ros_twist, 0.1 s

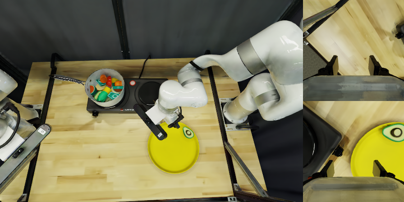R -45 -161 99, 0 -1 -100, -81 -59 0, 79. L -171 308 285, 0 0 -100, 80 -60 0, 59. Camera -299 -82 886, 40 -2 -91, -4 -100 1

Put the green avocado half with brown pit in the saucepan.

right_twist: {linear: {x: -0.007, y: -0.022, z: -0.020}, angular: {x: -0.03, y: 0.00, z: 0.01}}
right_gripper: {position: 0.079}
left_twist: {linear: {x: 0.000, y: 0.000, z: 0.000}, angular: {x: 0.00, y: 0.00, z: 0.00}}
left_gripper: {position: 0.060}
